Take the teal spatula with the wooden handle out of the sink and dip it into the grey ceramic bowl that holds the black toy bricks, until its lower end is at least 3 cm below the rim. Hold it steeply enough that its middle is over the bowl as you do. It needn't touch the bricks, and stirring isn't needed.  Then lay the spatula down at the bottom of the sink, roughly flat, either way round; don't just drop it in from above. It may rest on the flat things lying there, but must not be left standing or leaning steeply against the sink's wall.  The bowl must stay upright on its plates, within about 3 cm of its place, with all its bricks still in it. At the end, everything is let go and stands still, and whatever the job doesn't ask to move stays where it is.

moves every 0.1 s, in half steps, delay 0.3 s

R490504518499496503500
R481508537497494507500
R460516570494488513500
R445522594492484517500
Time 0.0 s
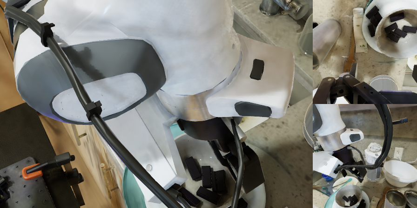C556 R522624311528596503456510589088e391530287

R430526623490480521500
R421530638488478525500
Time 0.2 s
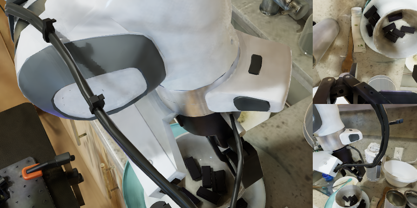C556 R521625313527596503454510588088e391529287

R414532646486476526500
R415534647484476527500
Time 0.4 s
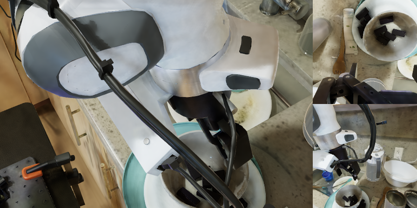C556 R516627322522598502448510585088e392529287

R420532647483476528500
R422534647483476528500
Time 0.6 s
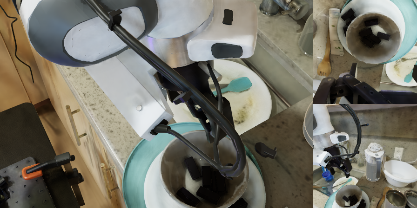C556 R509629334516599500441510580088e394528287

R425538648480476528500
R425542648480476528500
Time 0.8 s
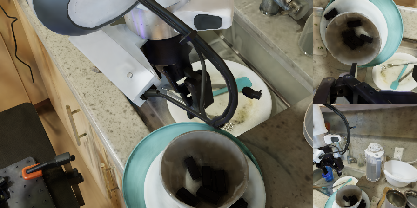C556 R502632345511599497435509575088e398527289

R425548648479478526500
R425552648477478527500
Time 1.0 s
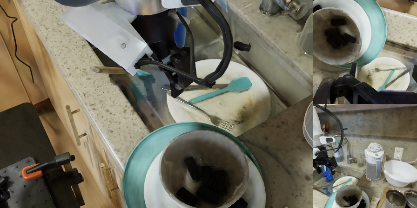C556 R496635355505600494429508570088e403526292

R426560645476478525500
R427568639475478524500
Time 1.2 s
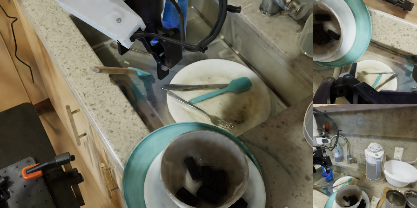C556 R490638366501599489424508564088e409525298

R436570621478482522500
R444570604481486518500
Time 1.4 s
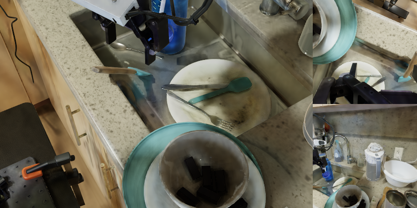C556 R485641374498599485420507560088e414524303

R463556575483492514500
R476542551487496509500
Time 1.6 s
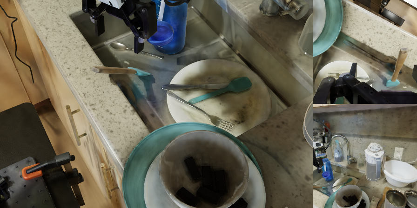C556 R479646383494598480416506554088e420525311

R493522529490498507500
R502506513492500503500
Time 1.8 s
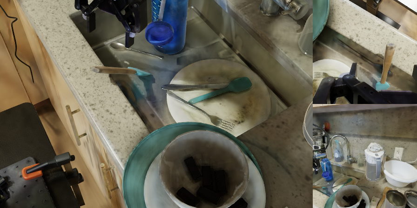C556 R474652391491597475413505550088e426527318

R505496504493500500500
R504490499
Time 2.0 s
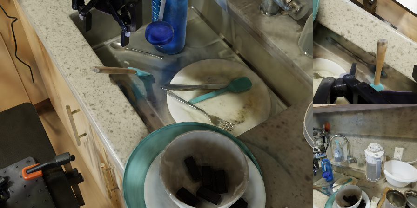C556 R471656395489596473412503548088e429528323

R503490498
R503492498
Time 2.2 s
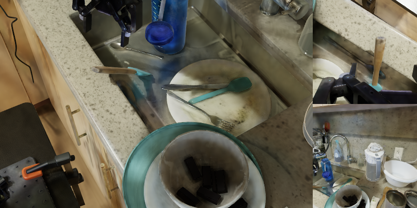C556 R471657396488595472412502548088e431529325

R502494499
hold
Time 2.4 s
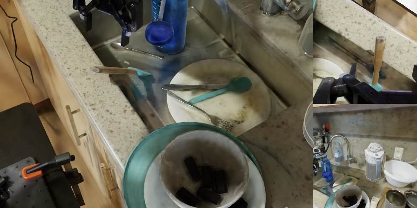C556 R471657396488595472412503548088e431529325

hold
hold
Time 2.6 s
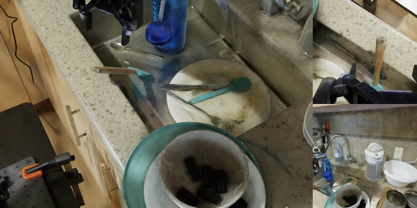C556 R472656396488595471412504548088e431529325

hold
hold
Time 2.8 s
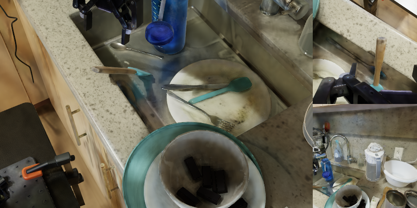C556 R472656396488595470412504548088e431529325

hold
hold
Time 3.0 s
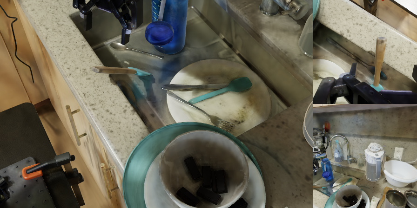C556 R472656396488595470412504548088e431529325

hold
R502506499497500502494
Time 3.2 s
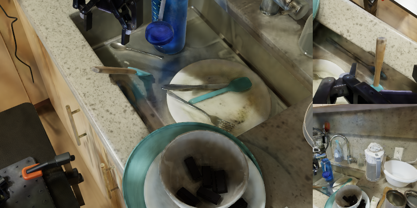C556 R472656396488595470412504548088e432530325

R501514497492500506494
R501528497483500511489
R500540500476500514494
R502550503471500517489
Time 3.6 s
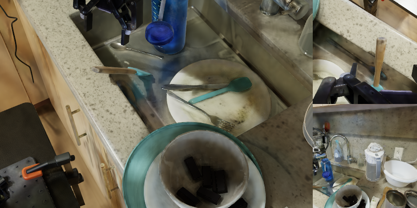C556 R472656396488594468412505548082e432530326

R501556509467500519494
R499558510467500519488
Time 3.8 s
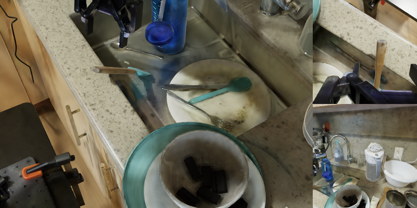C556 R471658394485592464412505547075e435531329

R499558510467500519493
R497558507471500517488
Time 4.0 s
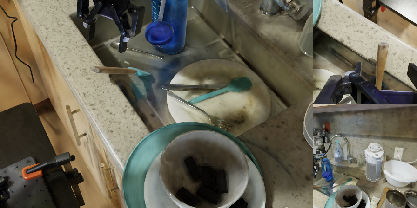C556 R471660394482589458412505547072e438534332

R497558502472500516494
R496556493479500512489
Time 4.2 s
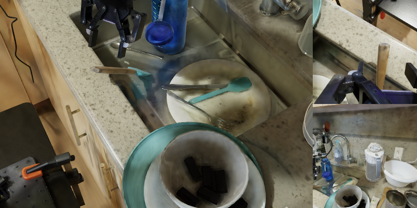C556 R471664393478584451412504547066e443538338

R493552486486500507494
R492544481492500503489
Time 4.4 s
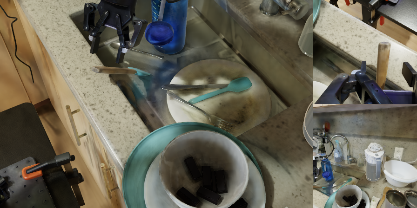C556 R470668393474579445412503546059e447543343

R491534479496500501494
R494518487499498498460
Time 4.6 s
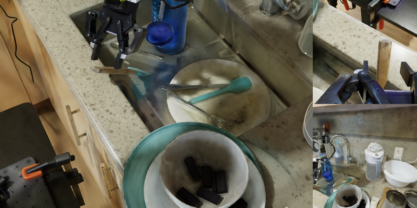C556 R470672392472575441411503546052e450547346

R497510492501498497460
R498506494502498496460
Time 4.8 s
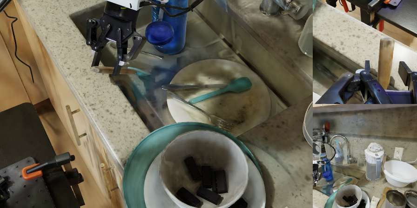C556 R469676391470573439412503546045e451549348

R498506494502500496464
R498506494503500498474
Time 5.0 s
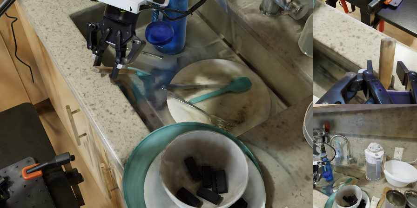C556 R469677390470573438411503546036e452550348

R498506494503500498479
R498506494503500498479
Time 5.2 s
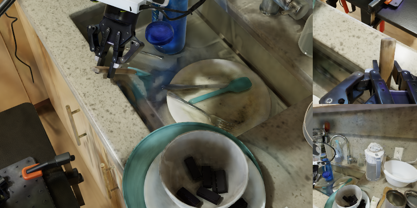C556 R469677390470573438411503546021e452550349

R497504495502500499479
R494500494
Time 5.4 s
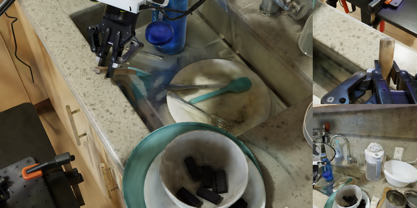C556 R469677390470573438411503546021e452550349

R494500494
R494500494
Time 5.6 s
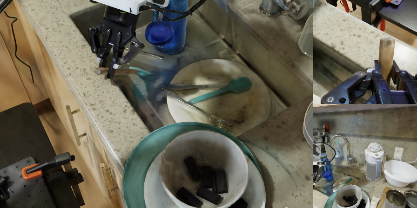C556 R469678390471573438411504546021e451550349

R494498494
R494498494
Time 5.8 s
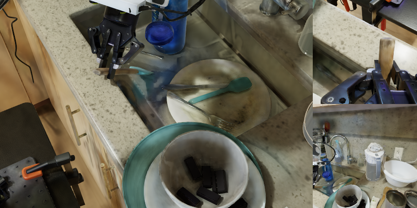C556 R469678390472574439411504546021e451549349

R495498496
R495498496
